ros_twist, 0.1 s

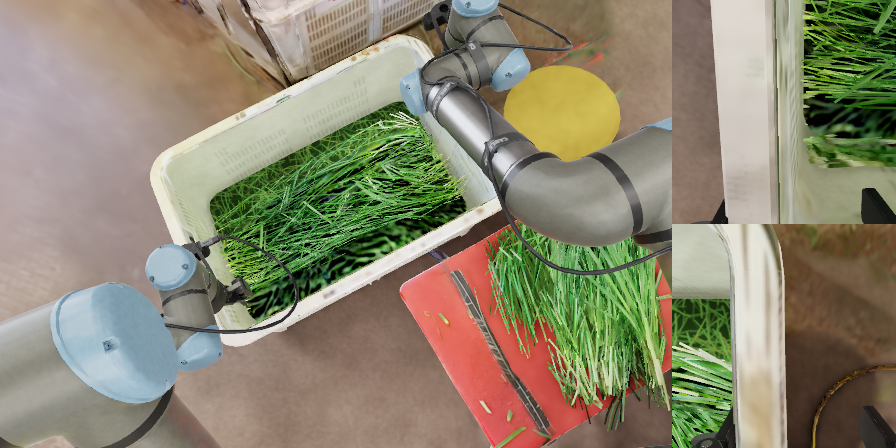R 867 -202 313, 12 7 -99, 36 -93 -2, 77. L 411 335 316, -2 1 -100, 36 -93 -2, 78. Camera 147 -21 1496, 33 9 -94, -10 -99 -13

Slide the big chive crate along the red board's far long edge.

right_twist: {linear: {x: -0.061, y: 0.104, z: -0.035}, angular: {x: 0.13, y: 0.10, z: -0.03}}
right_gripper: {position: 0.077}
left_twist: {linear: {x: -0.052, y: 0.035, z: -0.024}, angular: {x: 0.05, y: 0.14, z: 0.01}}
left_gripper: {position: 0.077}
